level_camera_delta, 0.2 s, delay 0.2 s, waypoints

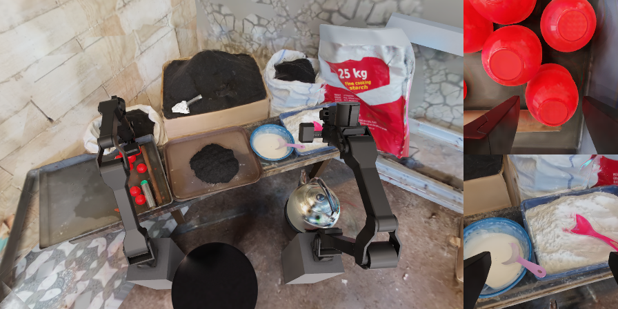R 301 667 527, -4 64 77, 100 1 4, 86. L -432 901 610, 0 100 -2, -40 1 92, 45. Camera 948, 0 85 53, 100 0 0

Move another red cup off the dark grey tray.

R500500500 L501480495500500500501
